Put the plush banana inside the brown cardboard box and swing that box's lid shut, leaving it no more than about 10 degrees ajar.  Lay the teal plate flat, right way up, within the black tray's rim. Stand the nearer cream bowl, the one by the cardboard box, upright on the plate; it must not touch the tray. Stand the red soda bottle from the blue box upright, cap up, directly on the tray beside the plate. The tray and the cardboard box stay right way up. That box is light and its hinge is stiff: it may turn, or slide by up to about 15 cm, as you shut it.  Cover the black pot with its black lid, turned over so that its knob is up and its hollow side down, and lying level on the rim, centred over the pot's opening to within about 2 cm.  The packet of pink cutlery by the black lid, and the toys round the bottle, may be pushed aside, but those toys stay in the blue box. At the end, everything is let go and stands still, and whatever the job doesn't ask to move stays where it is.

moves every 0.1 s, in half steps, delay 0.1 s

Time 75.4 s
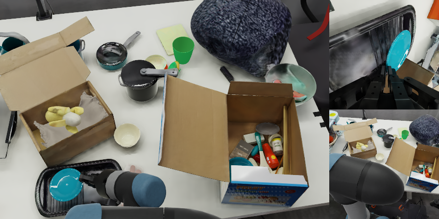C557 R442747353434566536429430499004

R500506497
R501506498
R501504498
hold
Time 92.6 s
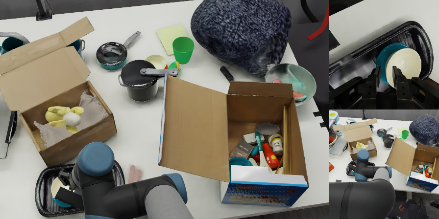C557 R437751346467594511411465530022

hold
hold
hold
hold
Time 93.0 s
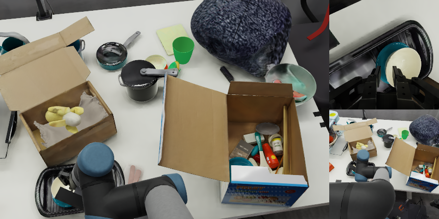C557 R437751346467594511411465530022

R512462494
R526424490
R525378492497500500540
R521344496499500502540
R514368499500500500540
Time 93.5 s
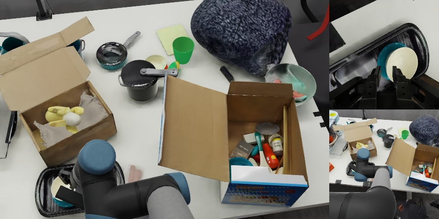C557 R439742345467594511411465530022

R507404501500500500540
R504442501500500500533
R503468503500500500520
R502482504500500500506
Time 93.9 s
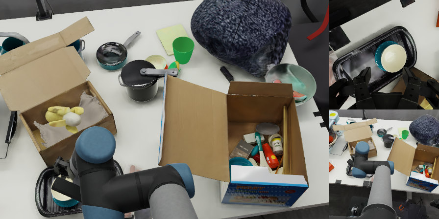C557 R440731344467594510411465530062

R501490506
R501494506
R499496504
hold
